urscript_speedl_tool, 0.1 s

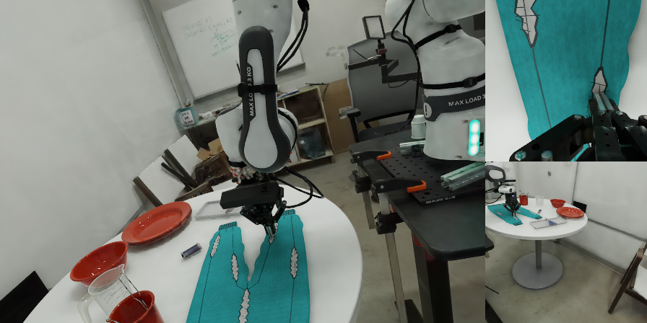R -53 414 652, 1 100 3, -96 0 27, 1. Camera 439, -10 30 95, 95 30 0

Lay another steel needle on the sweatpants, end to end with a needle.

speedl(in_tool([0.000, 0.000, 0.000, 0.00, 0.00, 0.00]), a=5)
rq_move(255)
